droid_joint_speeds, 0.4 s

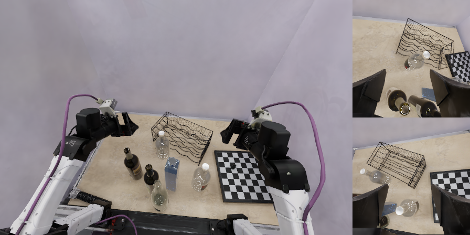R joints 7 60 91 -53 -1 16, 279 -250 408, 91 15 -39, 5 -96 -26, 88. L joints -8 63 79 -40 10 -17, 316 219 365, 87 -31 -40, -17 -93 33, 88. Camera -94 -27 873, 70 3 -72, 8 -100 3

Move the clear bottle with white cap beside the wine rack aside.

[0.00, 0.00, 0.00, 0.00, 0.00, 0.00, 0.00, -0.21, 0.17, 0.07, -0.08, -0.09, 0.16, 0.26]
